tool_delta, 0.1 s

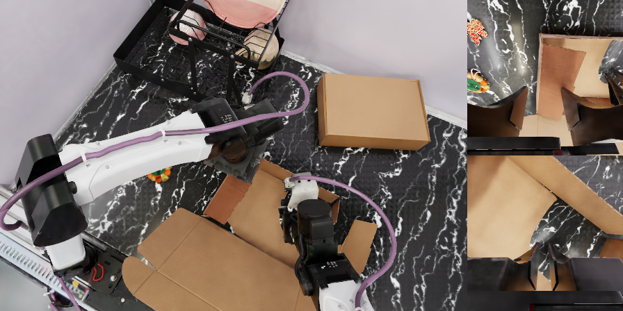R 134 730 118, -9 74 66, 99 -1 16, 15. L -7 655 210, 10 97 20, 90 -1 -43, 58. Camera 750, -1 94 35, 100 1 0

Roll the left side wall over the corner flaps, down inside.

R494496499502497499501 L476497526501492507501
